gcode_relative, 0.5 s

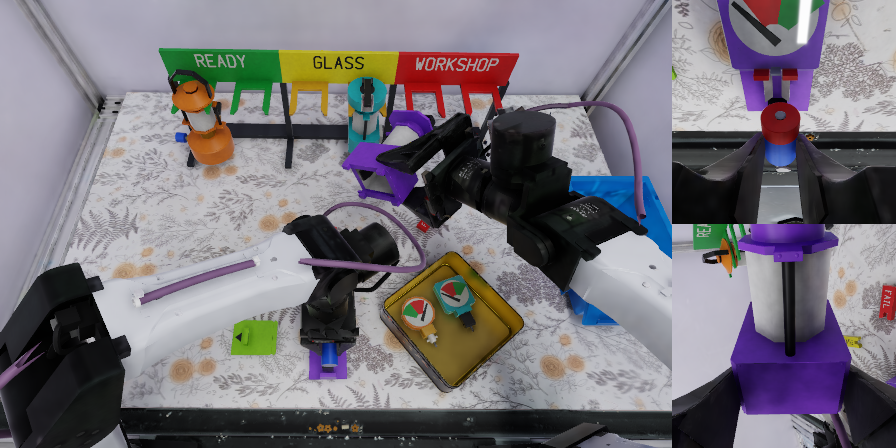R 363 -78 245, 71 53 -46, -24 -43 -87, 68. L 169 15 71, 1 -2 -100, 2 -100 2, 25. Camera 14 7 708, 50 0 -87, 1 -100 1

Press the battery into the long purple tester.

T1 G91 G1 X0.0 Y0.0 Z0.0 A0.0 B0.0 C0.0 S27.7
T2 G91 G1 X4.5 Y-0.5 Z-3.7 A-0.1 B0.0 C0.0 S0.0
